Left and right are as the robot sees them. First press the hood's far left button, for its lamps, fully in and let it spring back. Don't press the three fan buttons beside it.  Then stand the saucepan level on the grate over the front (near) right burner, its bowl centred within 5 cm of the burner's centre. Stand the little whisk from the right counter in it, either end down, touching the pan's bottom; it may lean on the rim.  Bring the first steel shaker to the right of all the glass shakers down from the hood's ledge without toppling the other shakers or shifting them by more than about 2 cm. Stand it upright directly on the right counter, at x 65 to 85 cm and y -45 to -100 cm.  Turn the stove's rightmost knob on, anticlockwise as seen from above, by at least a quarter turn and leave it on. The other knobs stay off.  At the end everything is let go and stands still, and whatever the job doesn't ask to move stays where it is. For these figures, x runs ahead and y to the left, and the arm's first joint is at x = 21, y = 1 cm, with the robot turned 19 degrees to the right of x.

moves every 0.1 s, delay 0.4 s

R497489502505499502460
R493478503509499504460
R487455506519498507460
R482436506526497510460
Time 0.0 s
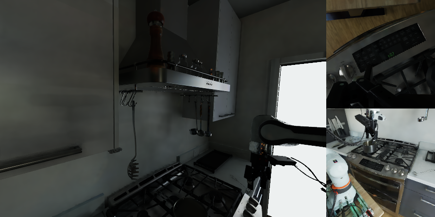C505 R607608388486598483408481467087e666544290

R478420506532496512460
R477413505535495513460
R477412505536495514460
R478414506536495513467
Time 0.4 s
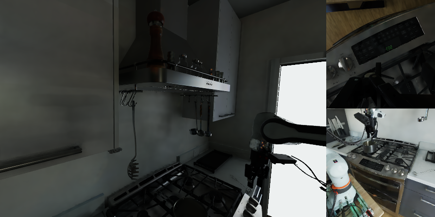C505 R604602390483598492408481465058e668546287

R478416507535495513477
R478417508535495512487
R477416510535495512500
R477415510535495511500
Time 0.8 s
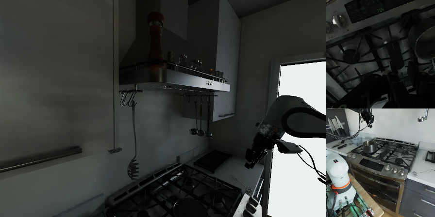C505 R597577393470592524412483455018e673554277

R475414511533495512500
R473414511531495512500
R470414512529494512500
R468415513527494512500
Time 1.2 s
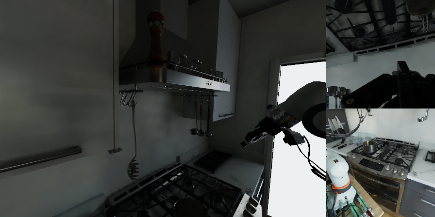C505 R590552395456572553416488447000e676560271

R464415515524493512500
R460415517521493513500
R458417518519492513500
R456418518518492513500
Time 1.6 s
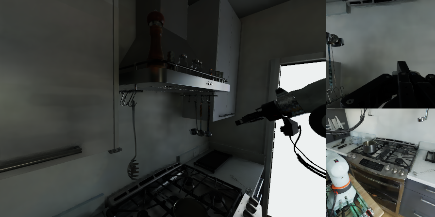C505 R583526398445545571420494441000e677561271

R460427517515493511500
R464435515513494509500
R471449512510495507500
R477460509508496505500
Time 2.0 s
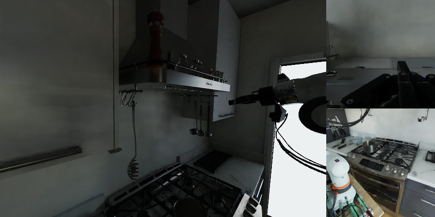C505 R574502401436519575423497436000e675555277

R484474506505497503500
R490483504503498501500
R494489502502498500500
R496492500
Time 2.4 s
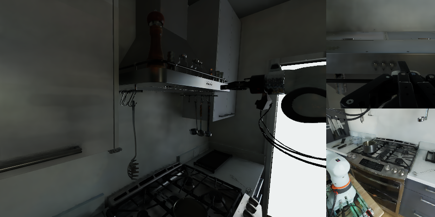C505 R566487404432504573427498432000e672548285

R496493500
R496494501
R497495501
R497497502
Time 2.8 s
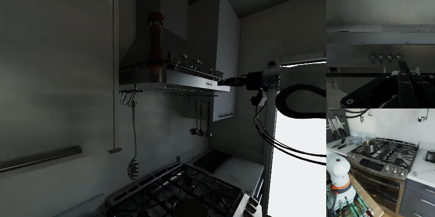C505 R563482406431500572428498431000e670546289

R498499501
hold
hold
hold
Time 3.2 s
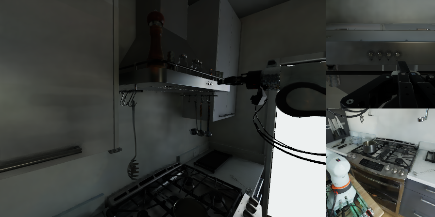C505 R562481406430499572428499430000e670545290

hold
hold
hold
hold
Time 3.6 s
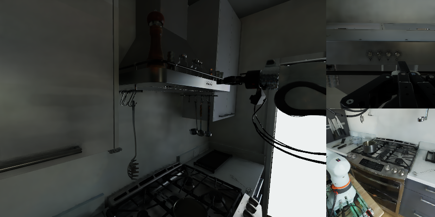C505 R562480406430499571429499430000e669545290

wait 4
R494503506
R486505512
R482506517
R478506519
R480504517
R484500513
R488497509
R490496507
R491495507
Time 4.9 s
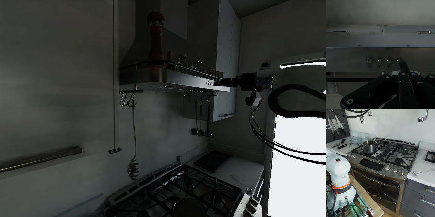C505 R558483410430500571429499430000e668544292

R491496507
R491496508
R491497508
R491497508
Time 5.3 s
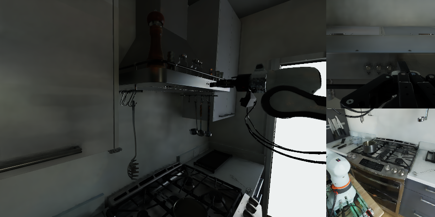C505 R556483412430500571429499430000e666542295

R491497509
R492497507
R493497506
R494497505
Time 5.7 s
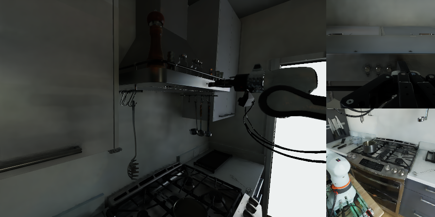C505 R554483413430500571429499430000e665541296

R495497505
R495497504
R496498504
R497499505
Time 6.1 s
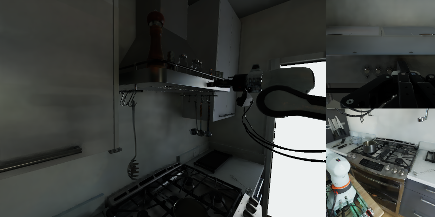C505 R553483414430500571429499430000e664541297

R497500505
R497501505
R506502497500501499540
R514504489499501498540
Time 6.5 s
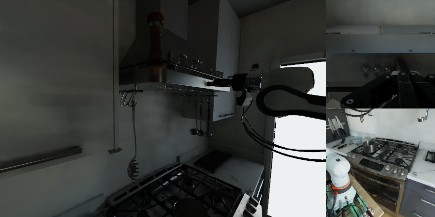C505 R553482414429499571429499429000e664541297

R526520477494500494540
R537537467489500490540
R540563466482499484532
R538582466477499480523
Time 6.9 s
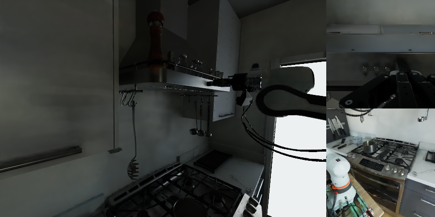C505 R553482414430499571429499430008e664541297

R533595470473498479514
R528600474472498478500
R523601480472499479500
R518601483472499480500
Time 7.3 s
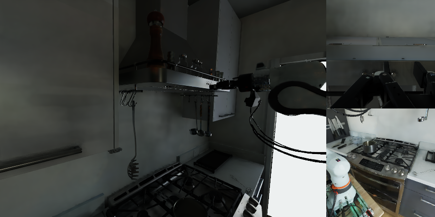C505 R557490408429514569430500429046e668544292

R512600488473499481500
R508599491474499481500
R502597497475498482500
R497595500476498483500
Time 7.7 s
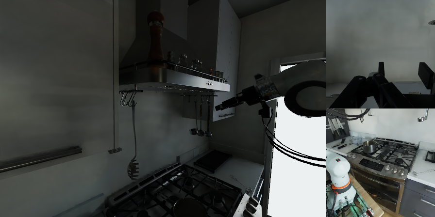C505 R562516402435547560431497427055e672548287

R493594504477499483500
R490592505477499484500
R488591506477499484500
R488590506478499483500
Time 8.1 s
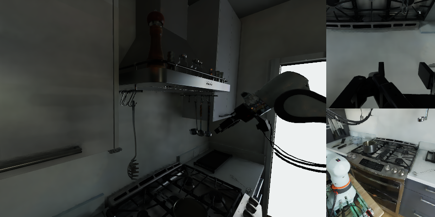C505 R562544401446571544432493427055e670546289

R487589505478499483500
R486586505478499483500
R486581505479499483500
R486576506480499484500
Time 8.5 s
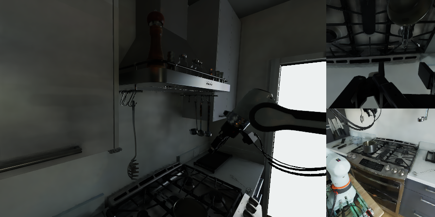C505 R558571405458587526431489428055e663540300

R487565505482499485500
R489555504484499487500
R493539501488499489500
R496526499491499491500
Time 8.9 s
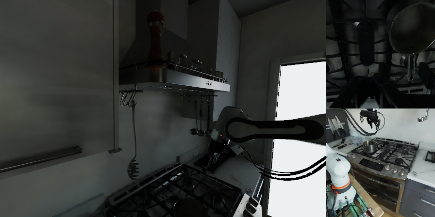C505 R554598409472596507431485430055e652536314

R500511495495499494500
R503500493497500495500
R506494491499500496500
R508493490499500497500
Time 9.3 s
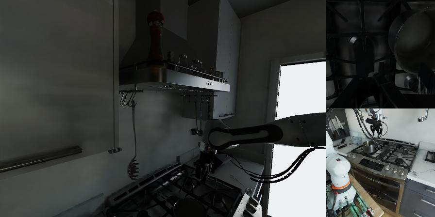C505 R549617413482598492430482431055e642536329

R508494490499500497500
R509495490499500497500
R508496492
R507496495
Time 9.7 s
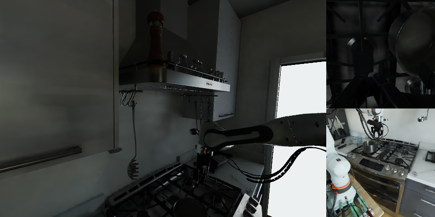C505 R547620414484598489430481431055e638536333

R505497497
R504499498
R503501499
R502502499
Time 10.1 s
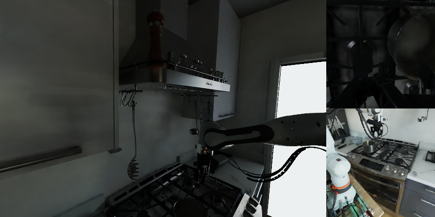C505 R548619412486598488430481431055e638536333

R501503499
R501503499
hold
hold
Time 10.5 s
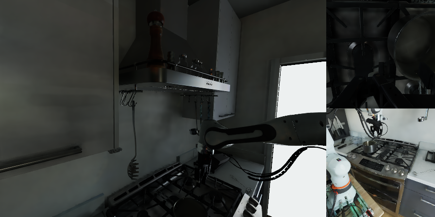C505 R549618411487598488430482431055e639536332

hold
hold
R498500501
R498500501
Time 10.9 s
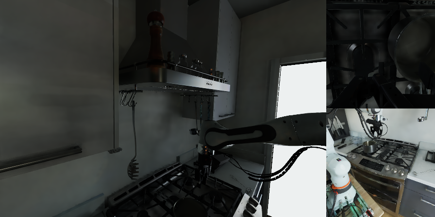C505 R550619411487598487429482431055e639536332

R498500501
R499501501
R498513500
R497525498
R495540496
R494550494
R493551494
R492549495
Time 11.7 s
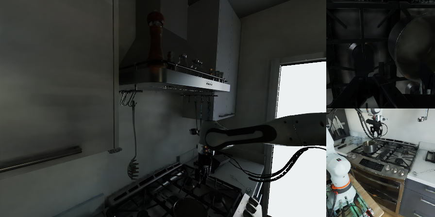C505 R550620411487598488429482431055e639536331

R491542496
R491537496
R491529497
R492524497
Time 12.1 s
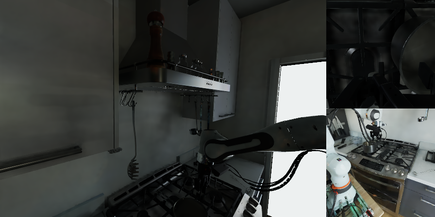C505 R549632409487599489429483431055e638536333

R493515498
R493508499
R494503499
R494501499
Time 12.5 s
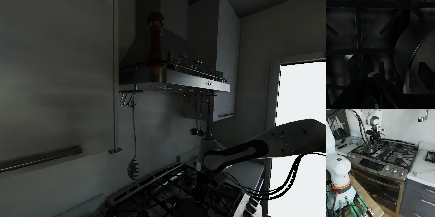C505 R548643408488599489429484431055e636537335

R494501499
R494501499
R494501499
R496501501
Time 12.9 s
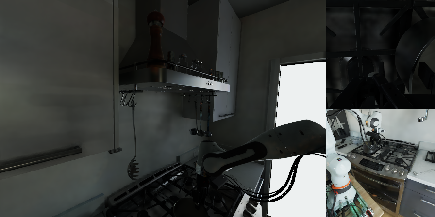C505 R548646408488599489429484431055e635537336

R497501502
R498500503
R499499503
R499499503
R500499502
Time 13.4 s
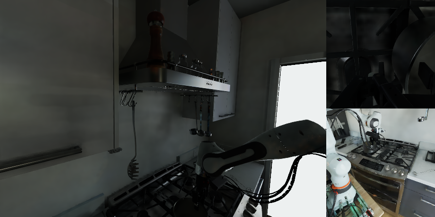C505 R547646407487598488429483432055e635537336

hold
hold
hold
hold
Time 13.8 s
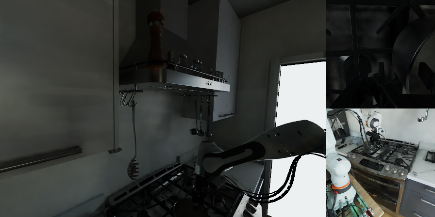C505 R546646408487598488429482432055e634537337

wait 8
R501499500500500500460
R501499500500500500460
R500499500500500500460
R500499500500500500460
R500499500500500500469
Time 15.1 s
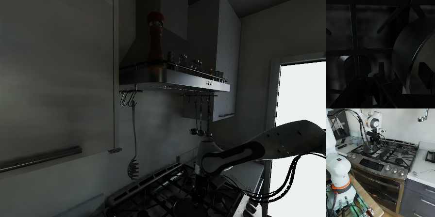C505 R546646408487598488430482431053e634537337

R500499500500500500478
R501500500500500500488
R501500500501500500493
R501500500501500500493
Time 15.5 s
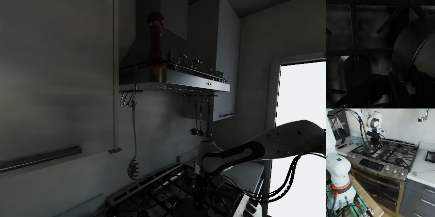C505 R546646408487598488430482431017e634537337

R503490502501500500493
R504480504
R511466512
R517452520
R531454539
R543462553
